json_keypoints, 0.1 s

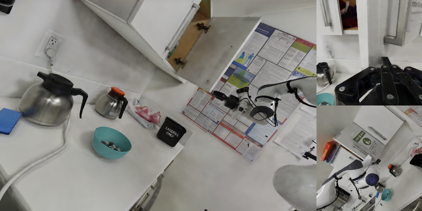R 577 -117 484, 81 58 -8, 58 -82 -3, 1. Camera 68 667 380, 70 -70 -14, -53 -65 54
{"arm": {"points": [479.8, -186.6, 494.2, 571.3, -108.9, 484.6, 583.3, -125.7, 484.0]}}

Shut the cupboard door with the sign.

{"arm": {"points": [484.8, -105.4, 496.6, 577.6, -29.0, 489.1, 589.1, -45.8, 489.1]}}
